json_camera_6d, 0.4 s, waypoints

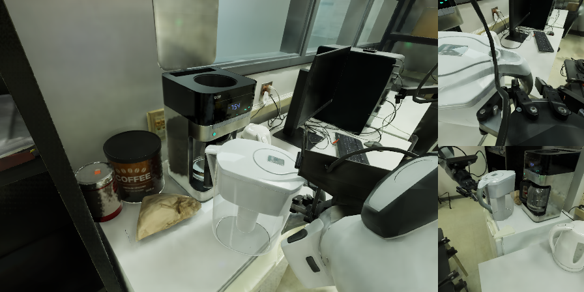R 214 122 453, 23 -1 97, 95 23 -22, 42. Camera 645, 8 -83 -55
{"arm": {"position": [0.214, 0.122, 0.453], "rotation": [0.220, -0.974, -0.061, 0.948, 0.228, -0.223], "gripper": 0.042}}

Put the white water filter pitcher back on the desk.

{"arm": {"position": [0.214, 0.121, 0.452], "rotation": [0.222, -0.973, -0.062, 0.949, 0.230, -0.217], "gripper": 0.041}}
